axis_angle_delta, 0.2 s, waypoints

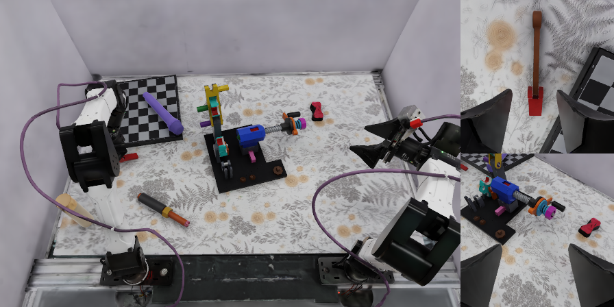R 301 -319 235, 63 77 -8, 77 -64 0, 79. L 358 423 77, -29 46 -84, 86 52 -1, 56. Camera -181 24 963, 51 2 -86, 0 -100 -2

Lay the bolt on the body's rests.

right position: 0.0 0.0 0.0; gripper: 8.0
left position: -0.3 0.8 0.3; rotation: 0.91 0.34 -0.22 2.8
